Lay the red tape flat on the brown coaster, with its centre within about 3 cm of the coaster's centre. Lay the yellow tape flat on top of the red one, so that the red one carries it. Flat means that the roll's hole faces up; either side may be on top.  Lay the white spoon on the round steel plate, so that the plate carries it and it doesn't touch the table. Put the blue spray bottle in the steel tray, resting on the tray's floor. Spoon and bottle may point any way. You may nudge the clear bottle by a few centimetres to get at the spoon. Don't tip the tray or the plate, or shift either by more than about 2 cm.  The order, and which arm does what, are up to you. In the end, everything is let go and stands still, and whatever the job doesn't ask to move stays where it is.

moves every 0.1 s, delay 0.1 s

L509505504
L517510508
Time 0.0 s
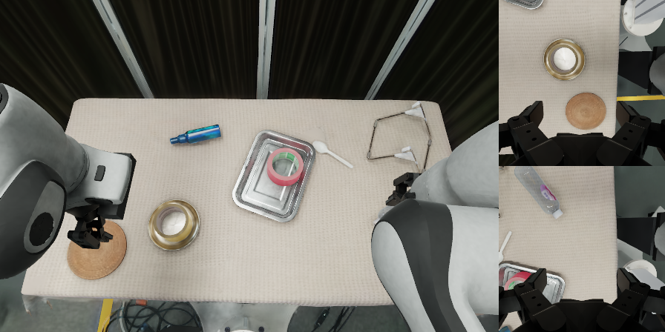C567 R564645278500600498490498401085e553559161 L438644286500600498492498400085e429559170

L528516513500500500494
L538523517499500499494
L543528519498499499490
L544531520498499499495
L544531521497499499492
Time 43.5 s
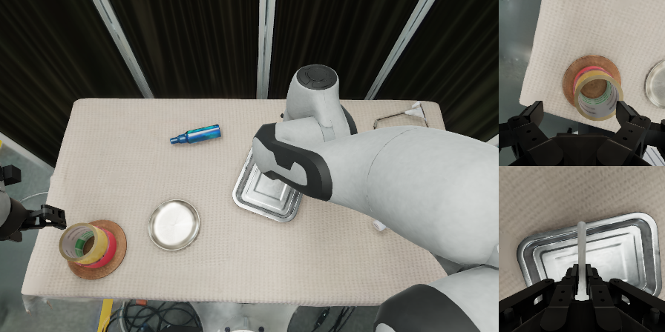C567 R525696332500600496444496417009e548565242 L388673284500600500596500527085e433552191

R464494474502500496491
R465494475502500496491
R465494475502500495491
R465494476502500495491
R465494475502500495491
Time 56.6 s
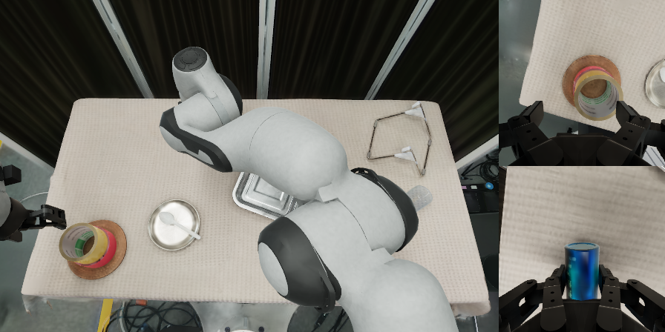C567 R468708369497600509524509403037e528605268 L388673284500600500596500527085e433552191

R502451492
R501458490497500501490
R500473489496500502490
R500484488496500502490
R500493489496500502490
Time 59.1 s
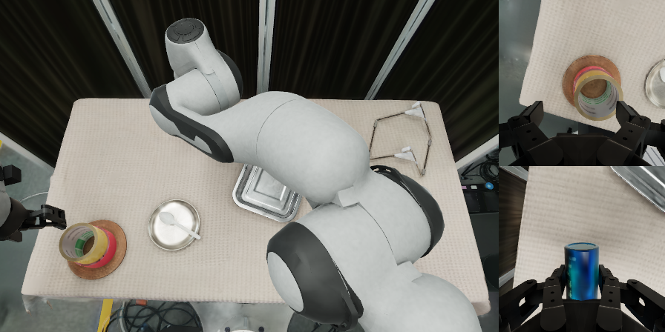C567 R469694367497600506527506404037e532595265 L388673284500600500596500527085e433552191

R540499482500484500490
R546497477500482500490
R547496474500481500490
R546495473501481500490
R545496472501481500490
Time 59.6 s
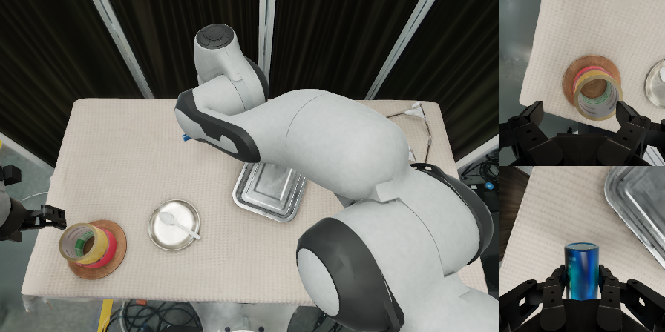C567 R484695362495600505547506412037e540587262 L388673284500600500596500527085e433552191

R544497472501481500490
R544497472501481500490
R543497473501481500490
R543497474501481500490
R542498474500481500490
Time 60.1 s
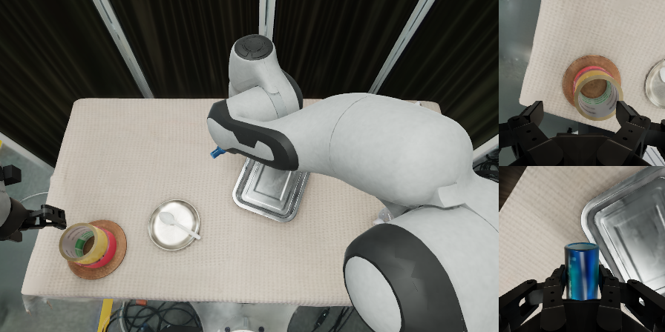C567 R500695354494600503567507426037e549578257 L388673284500600500596500527085e433552191

R542498474500481500490
R541502475501481500490
R540506476501481500490
R535515478501481501490
R531522479501481501490
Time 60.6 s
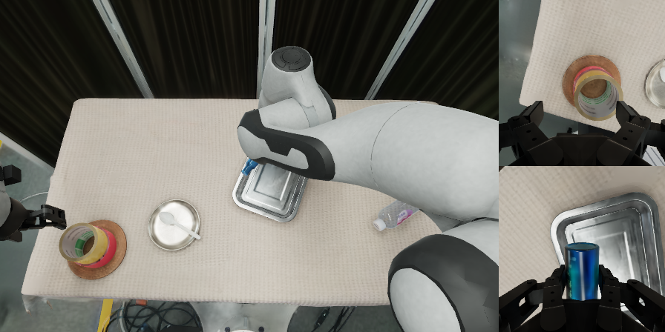C567 R514696347494600502582506443037e556573253 L388673284500600500596500527085e433552191

R519518485501487501490
R512520490501488500490
R505521494501489500490
R502522498501489500490
R502521500501491500490
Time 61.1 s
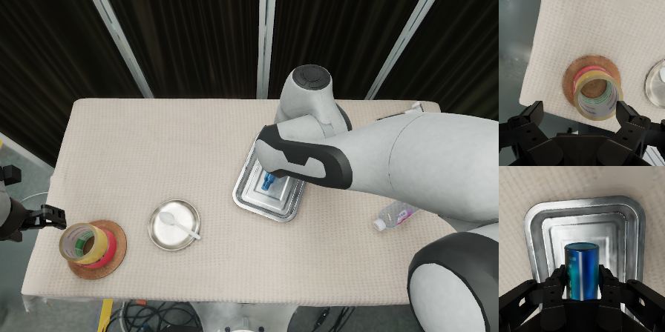C567 R522703342493600500590507458037e560573252 L388673284500600500596500527085e433552191

R502522503502494500490
R503521504502496499490
R503520505502497499490
R503519505502497498490
R503516505502498498490
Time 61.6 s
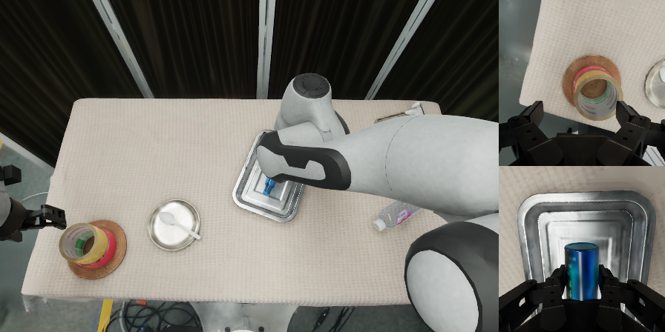C567 R521709341491600499592508462037e561575255 L388673284500600500596500527085e433552191

R503515506502498498490
R502515506502498498490
R502515506502498498490
R501513506502498498490
R501511506502498498490
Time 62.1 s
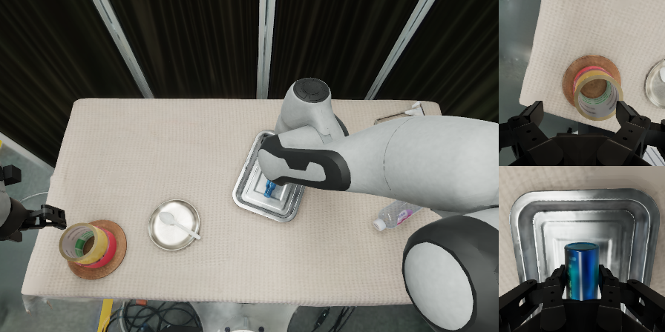C567 R522711340491600499592508463037e561576256 L388673284500600500596500527085e433552191

R501509507502498498490
R501508507502498498490
R501507507502498498490
R501507507502498498490
R501507506
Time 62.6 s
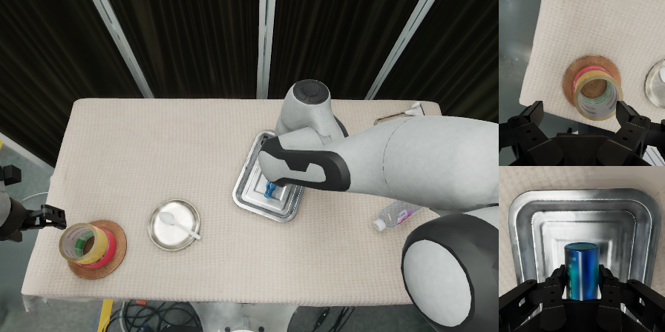C567 R522712341492600500593508464037e561577257 L388673284500600500596500527085e433552191

R500505505
R499503504
R499501503
R499499502
hold
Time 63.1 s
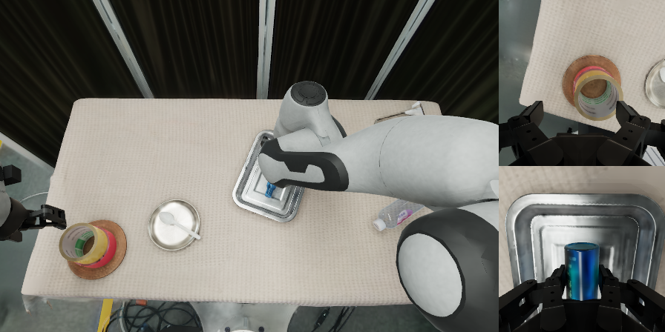C567 R522714342493600501593507465037e561578258 L388673284500600500596500527085e433552191

hold
R501499498
R501499498
R501499498
R501499498
R501499498
R501499498
R501499498
R501499498500500500527
R501500498500500500527
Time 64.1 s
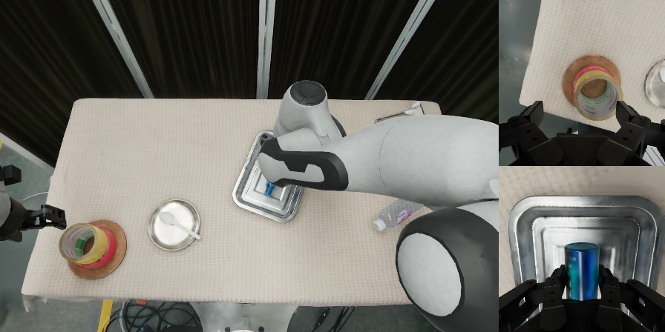C567 R522714343493600501593507464037e561578258 L388673284500600500596500527085e433552191

R501500498500500500527
R501499498500500500519
R501499498500500500506
R501499498
R501489498
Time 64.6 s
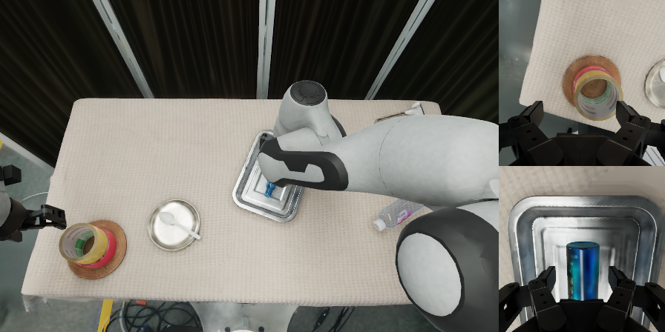C567 R522714343493600501593507464064e561578257 L388673284500600500596500527085e433552191

R501480498
R501467497
R501458496
R502452492
R502451488
R505454482498501502511
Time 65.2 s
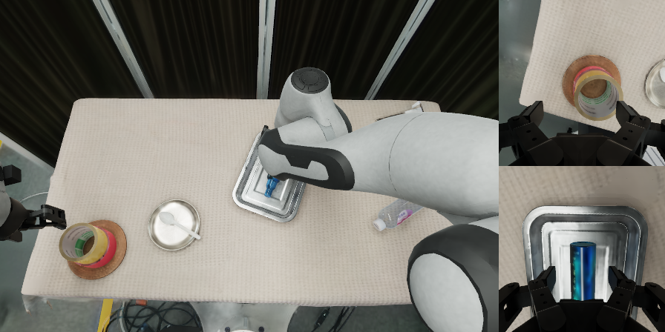C567 R523703344495600502593506464064e561573252 L388673284500600500596500527085e433552191

R507457478498500502511
R510461474498499503517
R512463471498498503507
R515467468498498503509
R516469466499498503500
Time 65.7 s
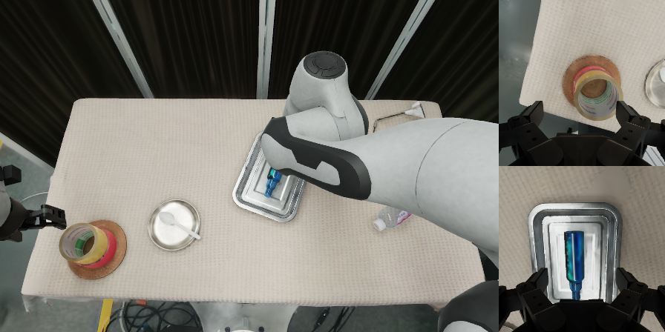C567 R528687338495600502593505463082e560563240 L388673284500600500596500527085e433552191

R514473467499499503500
R512477469499499503500
R506484477
R501490485499498503500
R496495491499498503500
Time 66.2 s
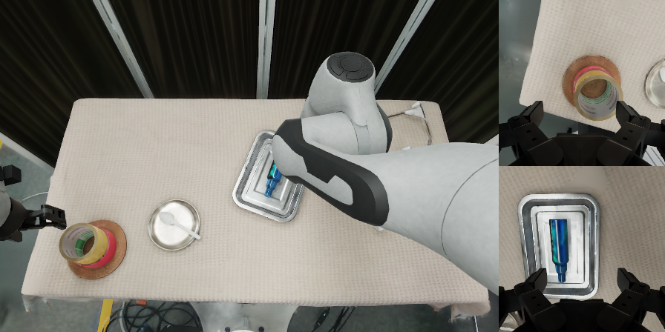C567 R534679329496600502593504463085e558558229 L388673284500600500596500527085e433552191

R494498494499498504500
R493499496499498504500
R493499496499498504500
R495498497499499503500
R497498498
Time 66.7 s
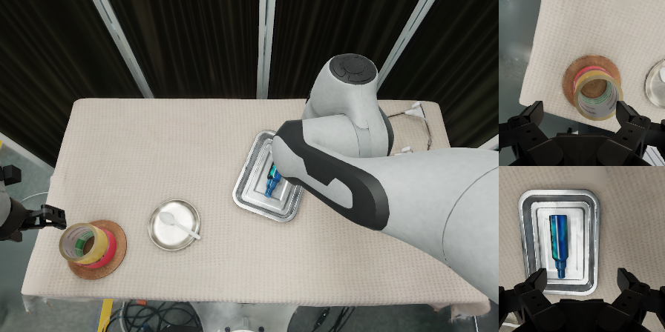C567 R533679328494600501593506464085e558557227 L388673284500600500596500527085e433552191

R499498499
hold
hold
hold
hold
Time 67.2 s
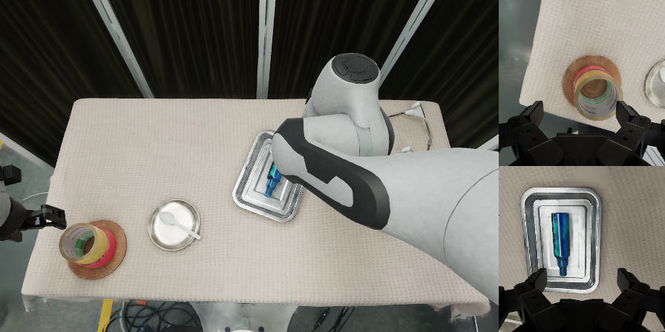C567 R532679328493600501593507464085e557557227 L388673284500600500596500527085e433552191

hold
hold
hold
hold
hold
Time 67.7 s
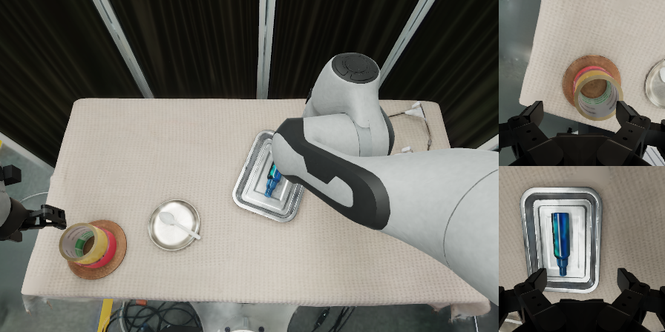C567 R532679328493600501593507464085e557557227 L388673284500600500596500527085e433552191

hold
hold
hold
hold
hold
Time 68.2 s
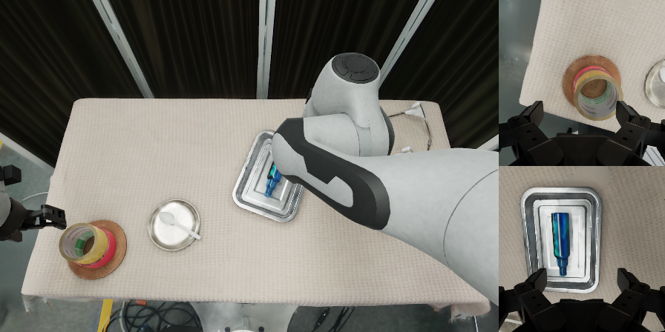C567 R532679328493600501593507464085e557557227 L388673284500600500596500527085e433552191

done
